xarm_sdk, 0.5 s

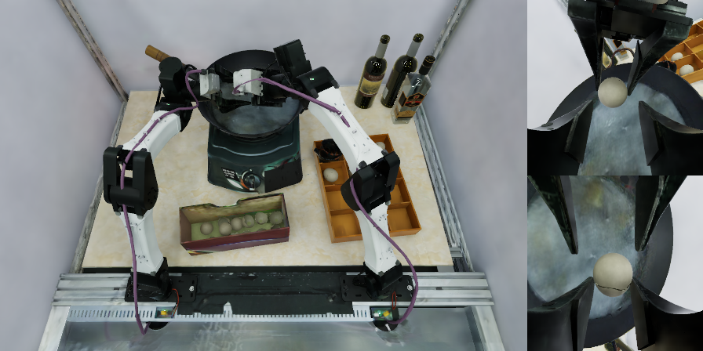R 495 6 275, 47 66 -59, 79 -2 61, 42. L 482 52 289, 3 -100 2, -88 -4 -47, 57. Camera -154 -25 959, 48 3 -88, 0 -100 -4
right.set_servo_cartesian([494.8, 5.7, 274.8, 134.0, -31.9, 117.6])
right.set_gripper_position(406)
left.set_servo_cartesian([481.7, 52.1, 289.0, -87.2, -61.7, 179.5])
left.set_gripper_position(559)

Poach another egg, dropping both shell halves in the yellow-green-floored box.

right.set_servo_cartesian([493.9, 5.1, 275.8, 133.9, -31.9, 117.7])
right.set_gripper_position(335)
left.set_servo_cartesian([488.9, 33.4, 288.6, -87.2, -61.4, 180.5])
left.set_gripper_position(561)
